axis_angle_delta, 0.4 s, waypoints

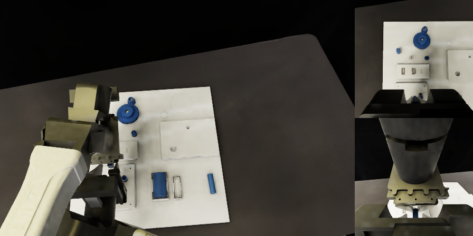R 380 101 102, 96 -18 -20, -18 -98 0, 33. L 402 96 105, 38 -7 -92, -18 -98 0, 9. Camera 146 -1 754, 44 -11 -89, -25 -97 -1

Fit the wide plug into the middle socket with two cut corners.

right position: -3.9 0.1 0.6; rotation: 0.29 -0.36 0.89 0.6; gripper: 3.3
left rotation: 0.24 0.97 0.03 0.1; gripper: 0.0
